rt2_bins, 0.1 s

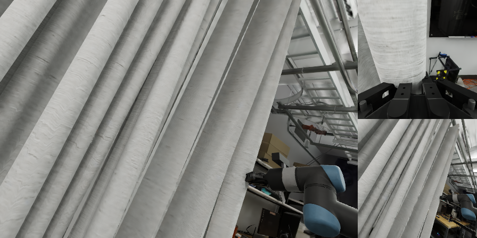R 516 -331 514, 92 -19 -35, -21 -98 0, 7. Camera 236 458 471, 65 -73 20, -73 -55 40

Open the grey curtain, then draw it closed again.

0 129 132 128 128 128 128 254
